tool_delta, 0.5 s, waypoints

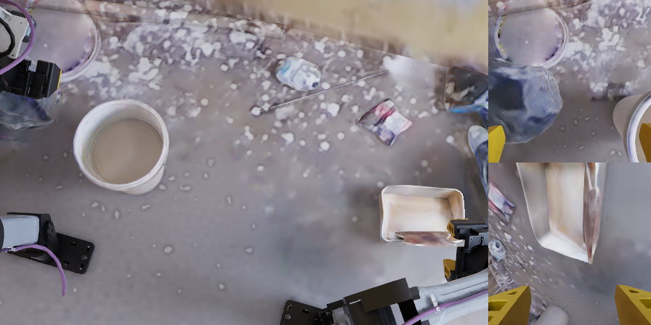R 382 1112 167, -24 87 44, -4 44 -90, 55. L -392 993 468, 13 88 46, 96 1 -28, 93. Camera 1303, 0 96 28, 100 0 0

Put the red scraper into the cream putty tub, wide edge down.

R499498496501502498501 L500500500
